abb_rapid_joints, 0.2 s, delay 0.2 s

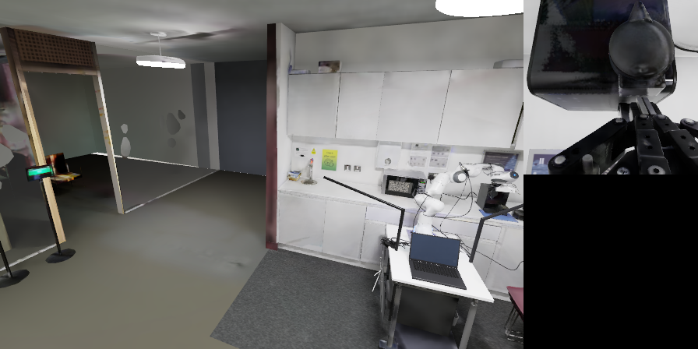R joints -42 34 -30 -72 72 112 -89, 505 -642 271, 80 -1 -59, 1 100 -1, 0. Camera -2589 581 1160, 88 36 -30, 37 -93 0
MoveAbsJ [-42.3,34.4,-30.3,-72.5,72.5,111.9,-88.9], vmax, fine, tool0;
g_MoveTo 0.5;

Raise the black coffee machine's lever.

MoveAbsJ [-42.5,38.7,-30.6,-61.5,70.2,110.1,-79.9], vmax, fine, tool0;
g_MoveTo 0.4;
